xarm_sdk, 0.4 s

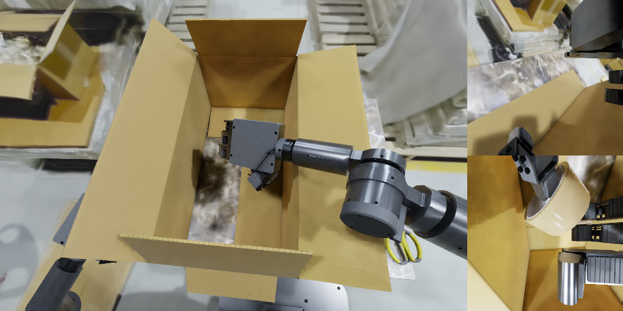R 506 135 206, 31 -27 -91, -68 -74 -1, 37, tips -58 -69 133, -71 -118 137, -41 -124 129, -6 -90 64. L 367 430 183, 30 2 -95, 95 -1 30, 129, tips -62 47 147, -95 192 126, -74 219 119, -11 105 32. Camera 268 139 723, 40 9 -91, 7 -100 -7
right.set_servo_cartesian([505.8, 134.6, 206.4, -179.2, -24.2, -43.0])
right.set_gripper_position(256)
right.move_thumb(-58.2, -69.0, 133.0)
right.move_index(-70.5, -117.9, 137.4)
right.move_middle(-41.0, -124.0, 129.2)
right.move_ring(-5.6, -90.3, 64.5)
left.set_servo_cartesian([367.4, 430.5, 182.7, 162.3, -1.5, 89.9])
left.set_gripper_position(850)
left.move_thumb(-61.7, 47.0, 146.6)
left.move_index(-94.6, 191.7, 126.2)
left.move_middle(-73.6, 218.8, 119.3)
left.move_ring(-11.1, 104.9, 32.2)

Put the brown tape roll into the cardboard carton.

right.set_servo_cartesian([492.6, 136.3, 149.7, -183.2, -27.0, -41.3])
right.set_gripper_position(0)
right.move_thumb(-58.2, -68.4, 133.8)
right.move_index(-70.6, -118.1, 137.5)
right.move_ring(-5.7, -90.2, 63.9)
left.set_servo_cartesian([367.3, 430.3, 182.5, 162.3, -1.5, 89.9])
left.move_index(-94.7, 191.9, 126.1)
